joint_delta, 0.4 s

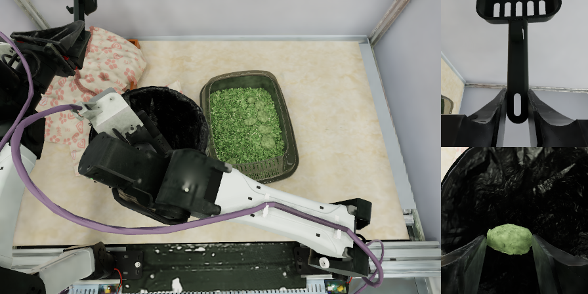R joints 74 116 129 -54 32 21, 226 161 288, 67 47 -58, 59 -81 3, 51. L joints 9 77 65 11 24 -93, 447 271 371, 97 -26 -2, 3 4 100, 21. Camera 39 3 789, 35 -2 -94, -2 -100 1

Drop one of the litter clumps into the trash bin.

R515513559490535505519 L500500500500500500479
